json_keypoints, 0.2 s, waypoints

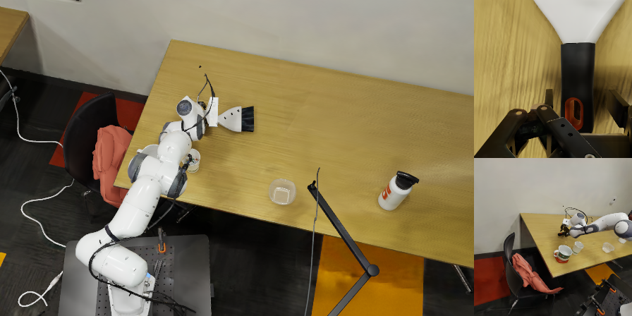R 781 -317 35, 39 -23 -89, -90 9 -42, 60. Camera -403 -391 1928, 45 -3 -89, -7 -100 0
{"arm": {"points": [734.9, -289.0, 142.2, 817.3, -320.3, 51.5, 745.3, -312.8, 18.5]}}

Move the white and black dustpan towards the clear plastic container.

{"arm": {"points": [743.1, -294.7, 131.1, 806.8, -322.0, 31.1, 770.6, -318.3, 15.0]}}
